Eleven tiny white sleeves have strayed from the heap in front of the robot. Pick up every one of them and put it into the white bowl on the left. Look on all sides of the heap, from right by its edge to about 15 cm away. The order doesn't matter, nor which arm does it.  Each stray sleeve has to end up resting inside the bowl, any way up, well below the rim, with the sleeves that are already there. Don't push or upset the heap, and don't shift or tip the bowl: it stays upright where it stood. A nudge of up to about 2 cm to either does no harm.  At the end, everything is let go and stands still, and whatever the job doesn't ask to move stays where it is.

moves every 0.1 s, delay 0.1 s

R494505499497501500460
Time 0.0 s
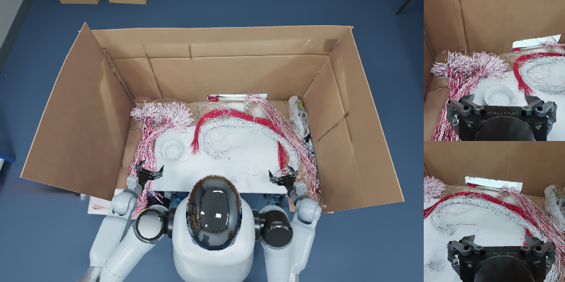C569 R583794331481560578597498524102e566759189 L422792339525557579595501469101e393722194

R489509499493501499460
R478513499489501498460e565459489
R472517498486501498460e625416498
R464528488481500498460e644403528
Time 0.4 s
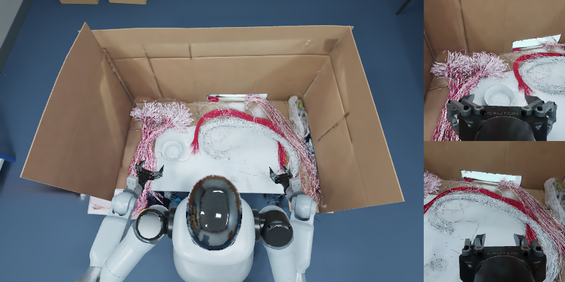C569 R579796333486567572598499520047e583749192 L422792339525557579595501469101e393722194

R462534484478500497466e636416564
R460536481476500497482e615440590
R460535480475500496493e589468604
R464531481477500495500e563490607
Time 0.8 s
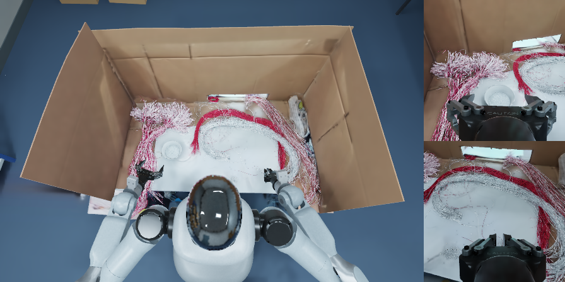C569 R566807329489584553599502517014e620730212 L422792339525557579595501469101e393722194

R468525485480500495500e536511595
R472519492484500496500
R472518496485501497500
R470518496485500498500e489544560
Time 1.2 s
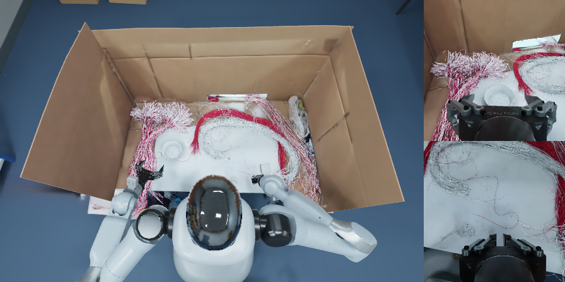C569 R555818321496596527599501514014e630738244 L422792339525557579595501469101e393722194

R472517496486500498500e483542552
R475518495486502498500
R473519493486502498500
R474519492490501498500e495494564
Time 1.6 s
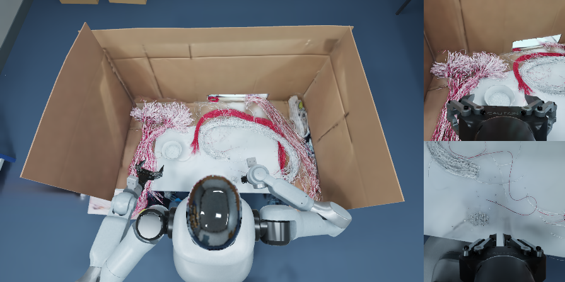C569 R542825316498600505599502511014e623752265 L422792339525557579595501469101e393722194

R479518494494500497500e492496549
R476519488496500499500
R477518488
R482514488
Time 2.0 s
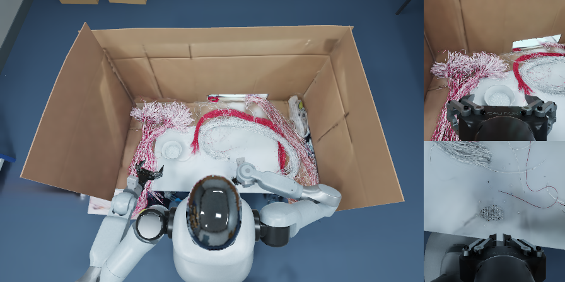C569 R533832312500600500599500511014e619753281 L422792339525557579595501469101e393722194

R488510490e496498515
R495505496e500493514
hold
hold
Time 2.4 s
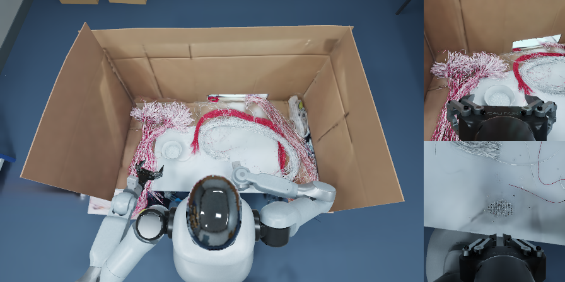C569 R530835310500600499599500511014e617754284 L422792339525557579595501469101e393722194

hold
hold
R496504503500498500500
R493508506500497500500
R491517508500493500500e493498519
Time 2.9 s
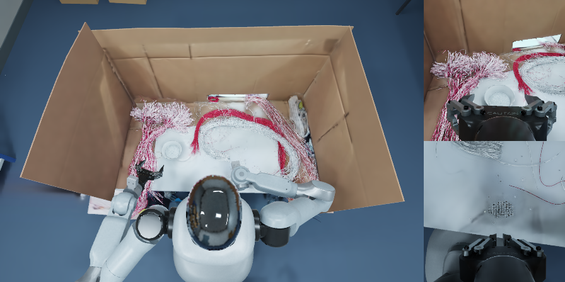C569 R529836311500600499599500513014e616755286 L422792339525557579595501469101e393722194

R490524510500491500500e492496524
R496520508500493499500
R499513504500496499500
R499506502e499494509
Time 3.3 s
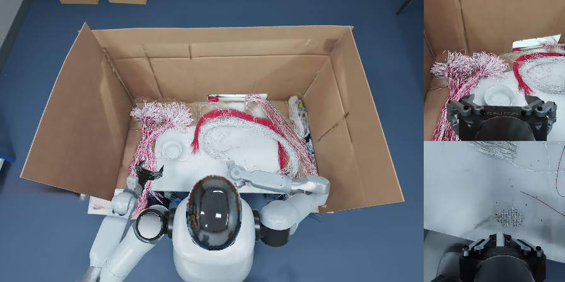C569 R526844314500600499597500523014e613754292 L422792339525557579595501469101e393722194

R499502501e500493509
hold
hold
hold
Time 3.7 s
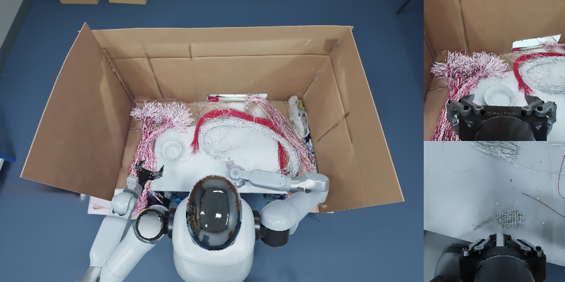C569 R526844314500600499597500523014e613753294 L422792339525557579595501469101e393722194

hold
R500503500
R499507500
R500508500e499492511
R500508498e500489514
R502505502
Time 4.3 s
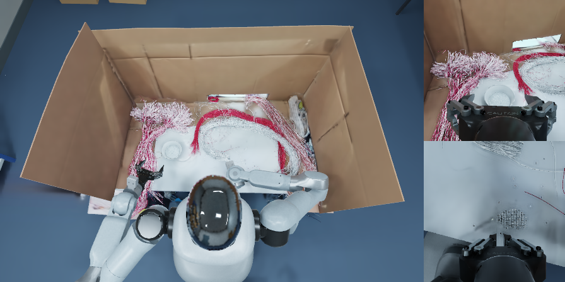C569 R525847314500600499597500523014e612752296 L422792339525557579595501469101e393722194

R501503501
R500502501500500500495
R500502501500500500495e500490512
R501502500500500500495e500490511
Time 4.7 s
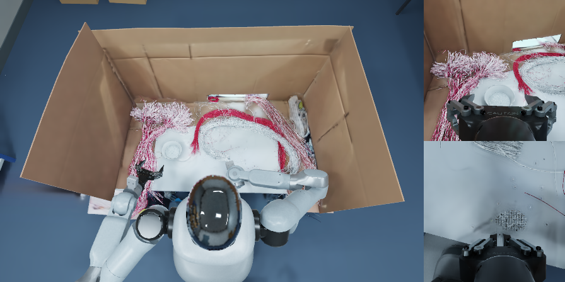C569 R525848314500600499597500523009e612750298 L422792339525557579595501469101e393722194

R502502500500500499495
R501501499500500500495
R501501499
hold
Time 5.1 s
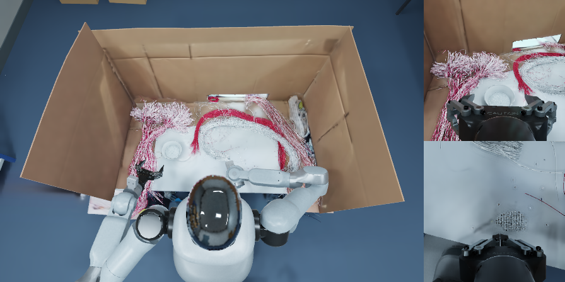C569 R525848314500600500597501523003e612749301 L422792339525557579595501469101e393722194

hold
R501501499500500499508
hold
R499495500
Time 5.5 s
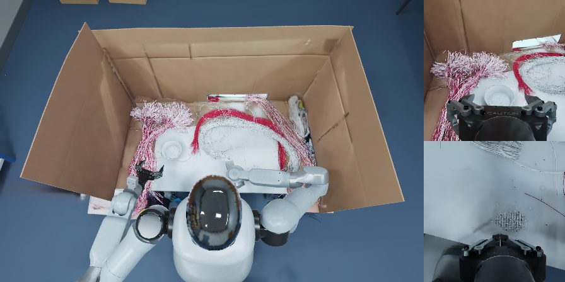C569 R525848314500600500597500523003e612748301 L422792339525557579595501469101e393722194

R496490502
R484481510502499502500
R473474518504498504500e490490522
R460472526507495506500e484491528
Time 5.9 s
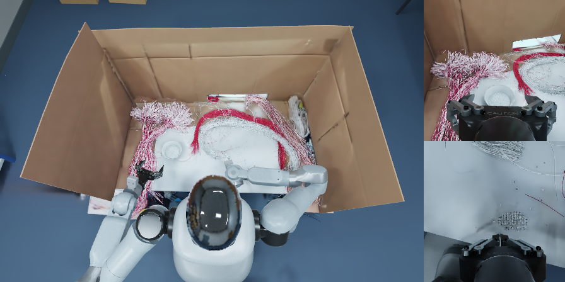C569 R521842316499600500597501524003e609748304 L422792339525557579595501469101e393722194

R452473531510493507500
R445476533510493509500
R442478535510493510500
R442483538511493509500
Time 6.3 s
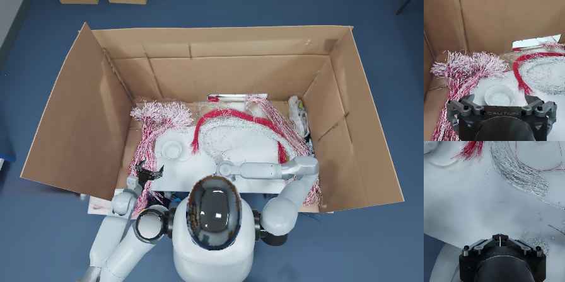C569 R500834328487598513594508534003e600748314 L422792339525557579595501469101e393722194

R441485537510493508500
R441488537510493508500e467503522
R441489539510493509500
R443494537510493508500
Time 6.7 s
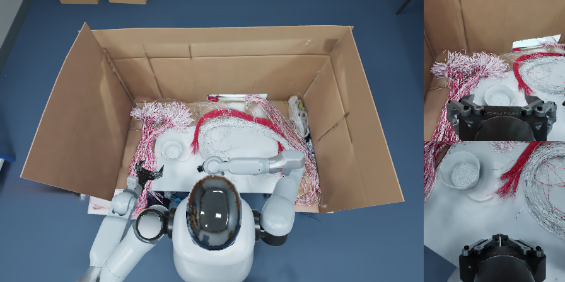C569 R475829343472593524588514546003e586750322 L422792339525557579595501469101e393722194

R443496537510494508500
R443501536509494508500
R444504537510494508500
R449510534509494507500
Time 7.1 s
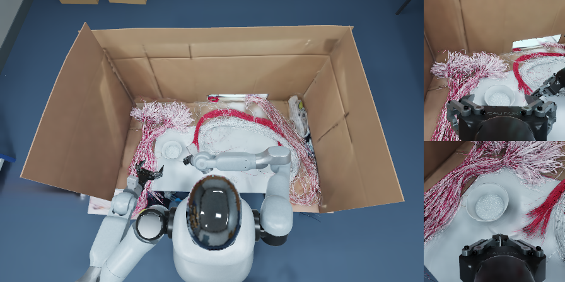C569 R450829357458584533580518557003e572752326 L422792339525557579595501469101e393722194

R453514531507495506500
R465519525504498503500e467512498
R474521519e470513496
R484518510
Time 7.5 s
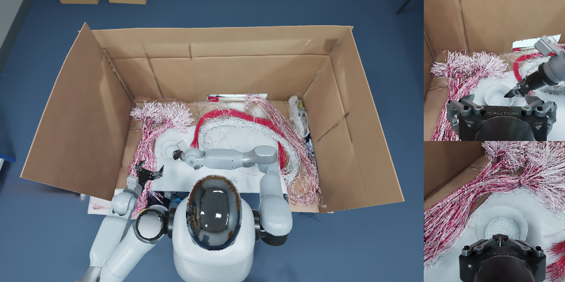C569 R435837366451580536576518562003e561755327 L422792339525557579595501469101e393722194

R491512507
R496506503
R497500501
R497497500
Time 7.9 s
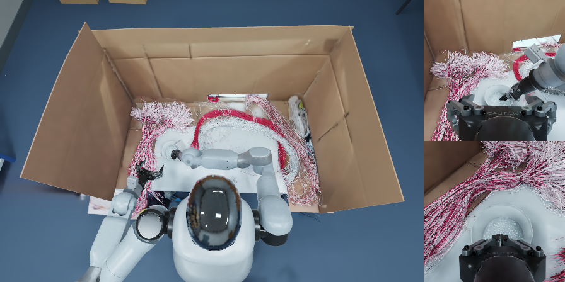C569 R433841368452580536577518562003e556757326 L422792339525557579595501469101e393722194

R497496500
R497496500
R497497500
R497497501
R498497501
R499498501
hold
